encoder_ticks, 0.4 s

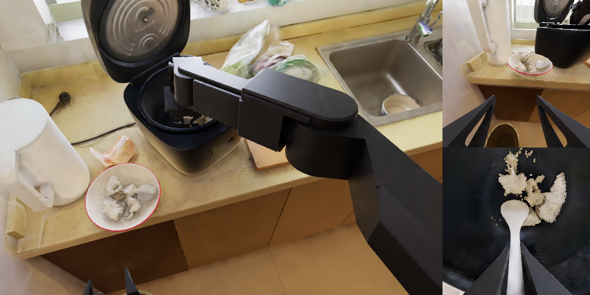R joints -78 -6 87 -34 -95 -47 68, 620 17 154, 11 8 -99, -13 -99 -9, 16. L joints -28 1 10 119 4 -5 -15, 307 253 89, 97 7 -24, 7 -100 0, 70. Camera 113 71 773, 54 -15 -83, -27 -96 0
1161,1975,3032,1660,970,1515,2826,16,1725,2055,2161,3401,2094,1991,1878,70

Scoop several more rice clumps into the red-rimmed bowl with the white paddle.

1160,1971,3035,1673,971,1531,2828,0,1725,2055,2161,3401,2094,1991,1878,70
